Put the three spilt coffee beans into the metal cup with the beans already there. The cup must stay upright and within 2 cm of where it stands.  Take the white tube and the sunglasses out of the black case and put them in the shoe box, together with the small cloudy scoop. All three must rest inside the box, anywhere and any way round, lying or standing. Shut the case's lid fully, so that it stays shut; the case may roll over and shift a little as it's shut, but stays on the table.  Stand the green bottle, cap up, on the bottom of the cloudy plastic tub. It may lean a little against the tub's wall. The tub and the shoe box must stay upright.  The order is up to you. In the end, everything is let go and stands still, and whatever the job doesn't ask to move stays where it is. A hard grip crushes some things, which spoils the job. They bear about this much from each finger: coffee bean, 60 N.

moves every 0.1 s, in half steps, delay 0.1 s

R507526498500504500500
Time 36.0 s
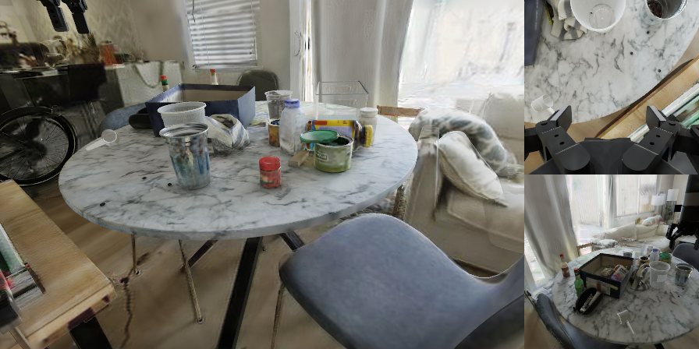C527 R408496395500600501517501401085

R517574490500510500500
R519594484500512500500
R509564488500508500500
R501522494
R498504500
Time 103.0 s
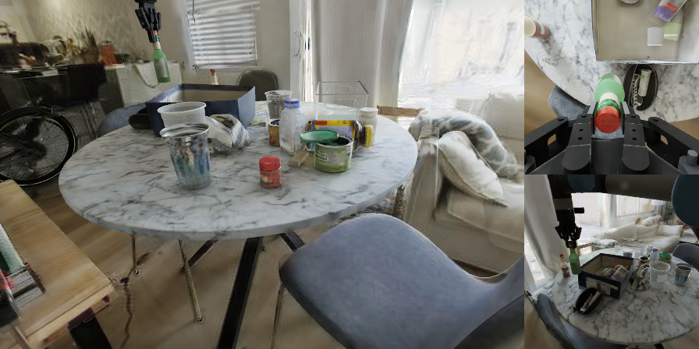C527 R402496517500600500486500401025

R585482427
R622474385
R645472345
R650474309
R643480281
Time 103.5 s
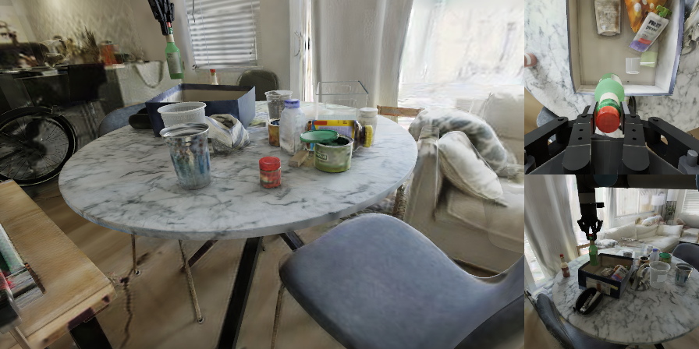C527 R429491489500600500486500401025

R623490263
R595500256
R565512261
R538524279
R517528304
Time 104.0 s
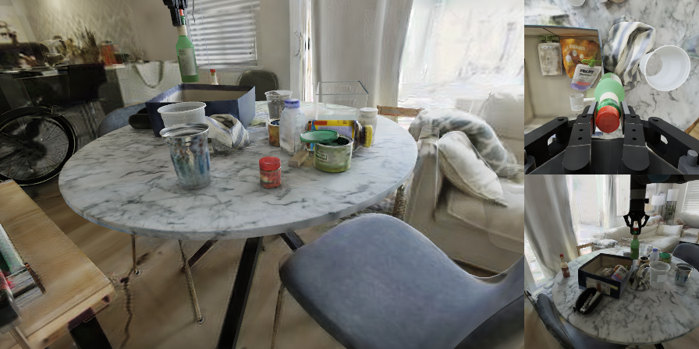C527 R448490441500600500486500401025

R502530339
R493528381
R492522428
R496512468
R500506492
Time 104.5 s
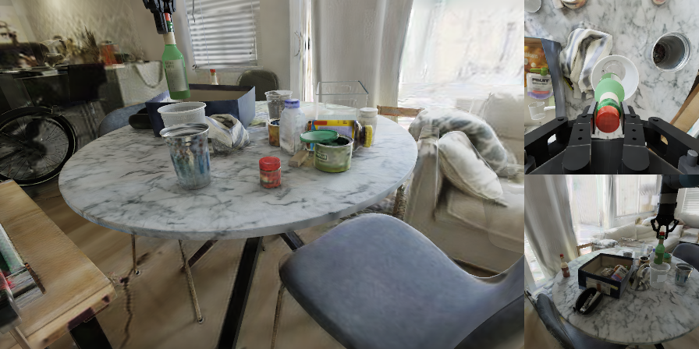C527 R448495411500600500486500401025

hold
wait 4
R504520501
R510564501
R516618500
R516658496
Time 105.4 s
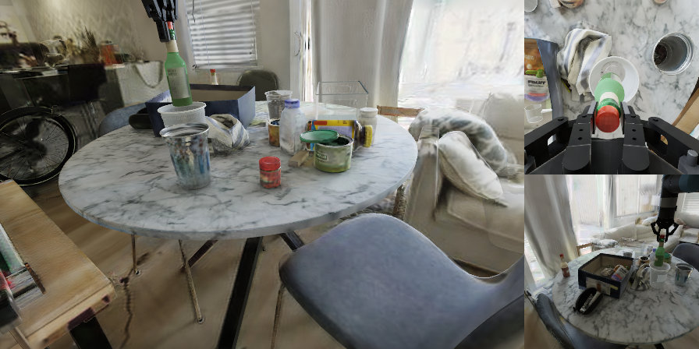C527 R450502411500600500486500401025

R506668491
R495648486
R491600487
R494546492
R497512497
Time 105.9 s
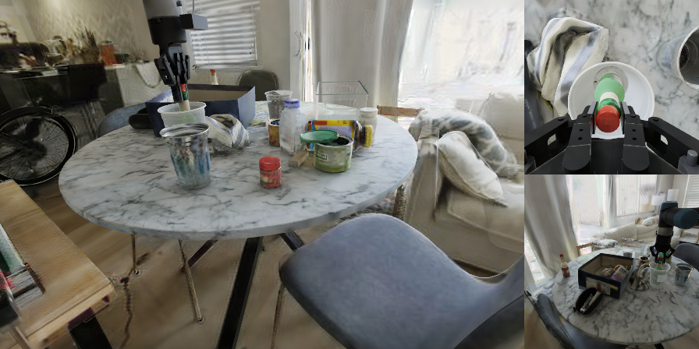C527 R450533409500600500486500401025

hold
hold
hold
R500502500500500500517
R500500500500500500517
R500500500500500500517
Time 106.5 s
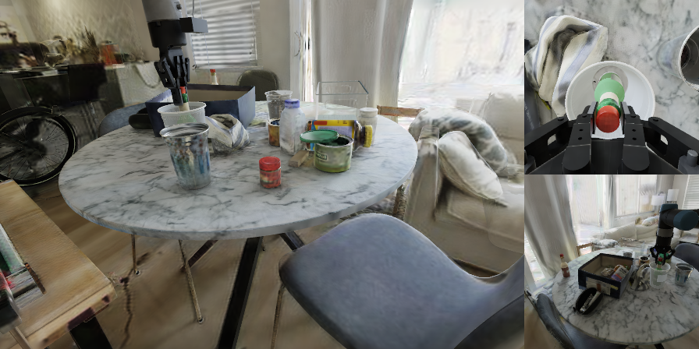C527 R450533409500600500486500401028

R500500500500500500512
R500488500
R500476500
R500466500
R502464500
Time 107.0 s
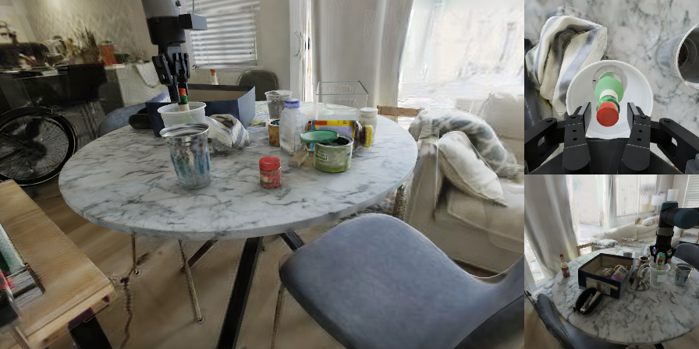C527 R450531409500600500486500401042

R502462500
R502470500
R502470500500500500481
R502470500500500500481
R502464500500500498481
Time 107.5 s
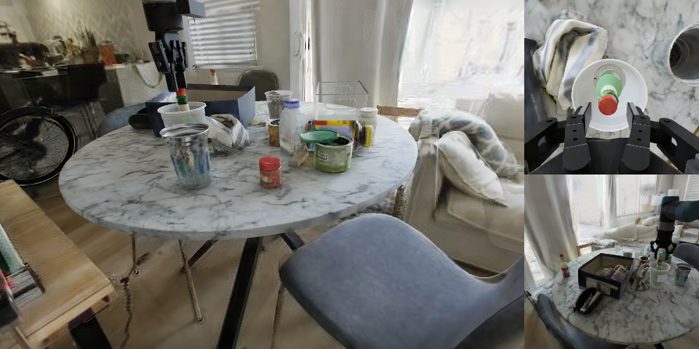C527 R450525409499600500486500401034

R502478500
R502488500
R501496502
R501496502
R501496502
hold
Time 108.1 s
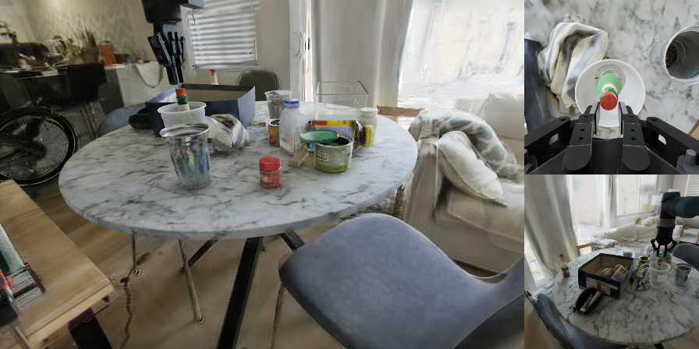C527 R450521409500600500486500401022

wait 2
R497498514
R488498548
R470498600502498499500
R445500651503498497500
R414500691505496495500
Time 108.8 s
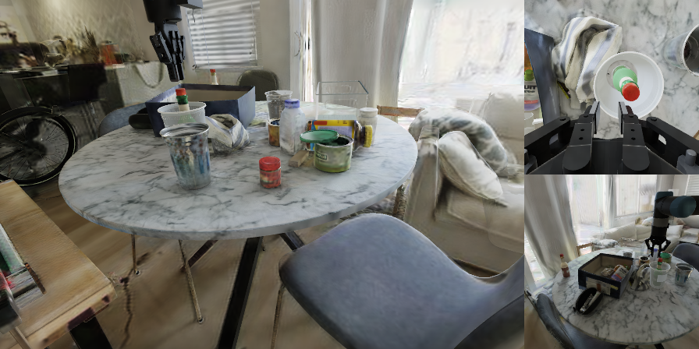C527 R447521420501600501486501401022

R380504717507496498500
R345508725509496498500
R315512721510496501500
R293514703510496501500
R288516675508496502500
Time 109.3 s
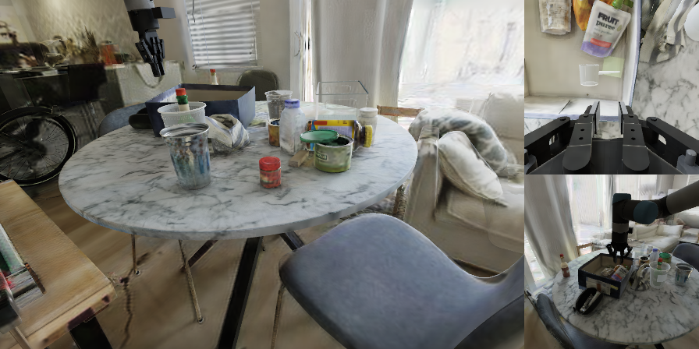C527 R415521468503600507490508401022

R299518639508498502500
R335518598505498503500
R394512558
R452508525
R488506507
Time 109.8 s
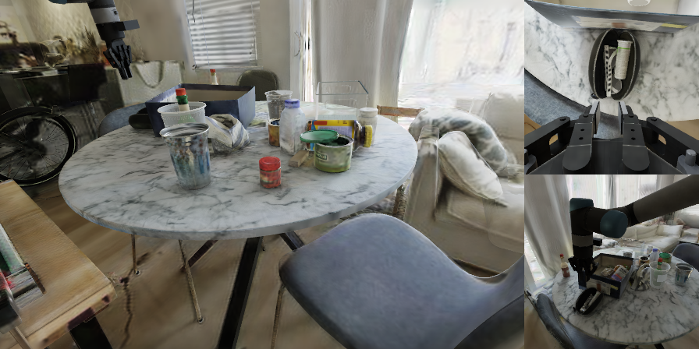C527 R378524494501599512491512401022

R500506500
R500506500
R500504500
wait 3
R502544509
R504640526
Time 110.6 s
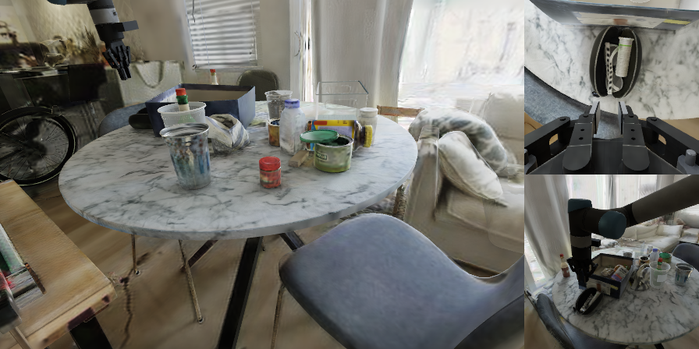C527 R377525494501599512491512401022

R503722530
R500710516
R497612503
R499532498
hold
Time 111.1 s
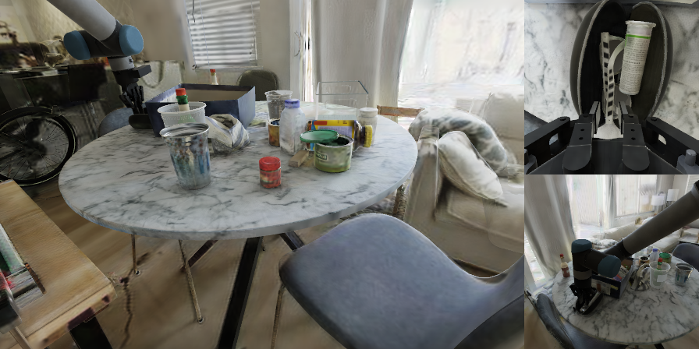C527 R378559498501599512491512401022

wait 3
R500510500
R500520502
R499526504
R500522502
R500518500
R500516500
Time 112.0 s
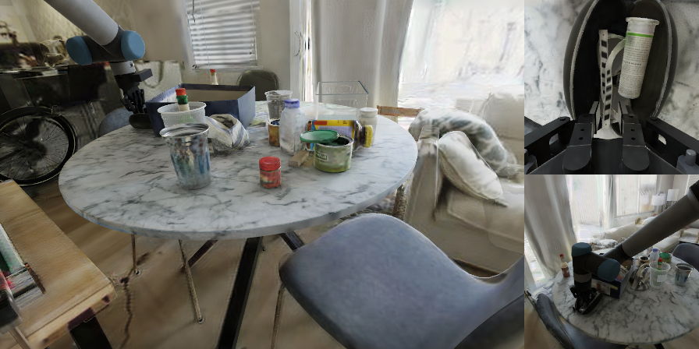C527 R378562499501599512491512401022

R500512500500500500478
R500508500500500500478
R500504500500500500478
R500504500500500500493
R500504500500500500493
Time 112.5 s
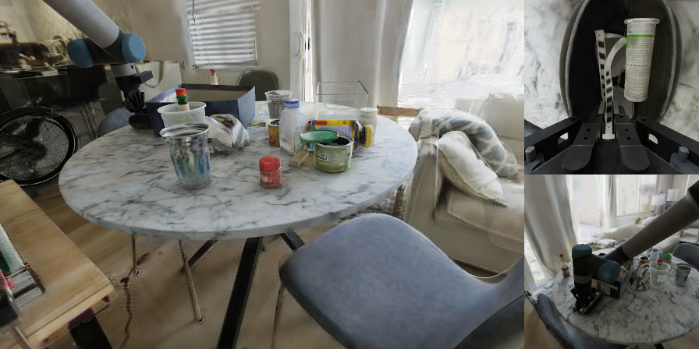C527 R378564499501599512491512401007

R500502500500500500493
R499504498
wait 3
R500500500
R501496502
R501492504
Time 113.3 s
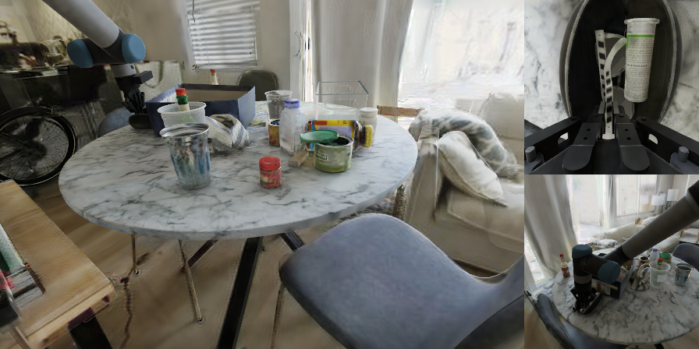C527 R378564499501599513491513401007

R500488506
R500484506
R500480506
R501472504
R501464502
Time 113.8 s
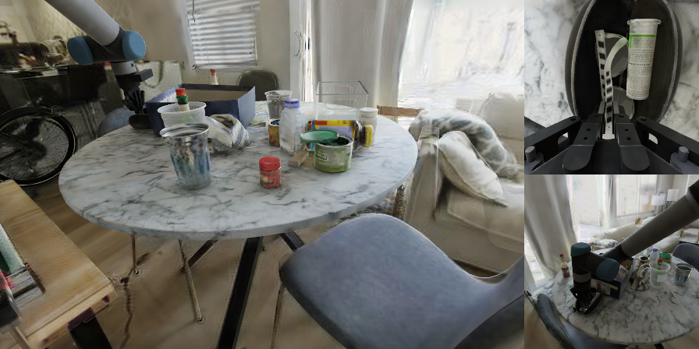C527 R378562499501599512491512401007

R501458502
R501468502
R501480504
R501488504
R501490504
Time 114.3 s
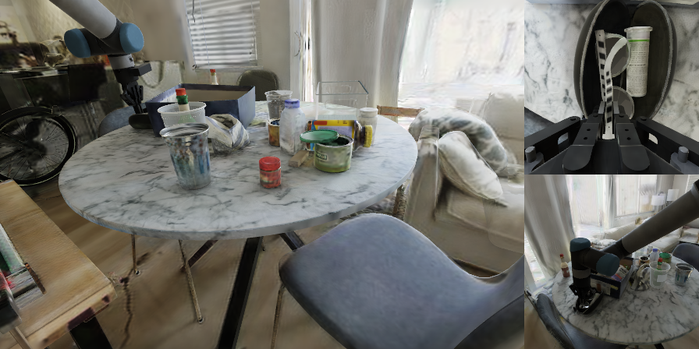C527 R378557499501599512491512401007

R501490504
R501492502
R501494502
hold
hold
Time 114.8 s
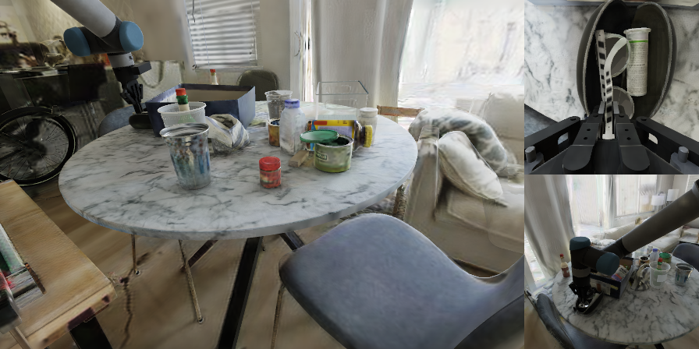C527 R378556500501599512491512401007

hold
hold
R502454492
R501354471
R500264444
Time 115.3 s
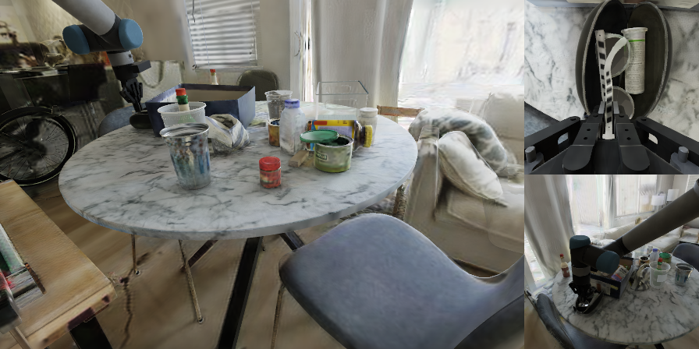C527 R378551499501599512491512401007

R497278439
R497382462
R499468489
hold
hold
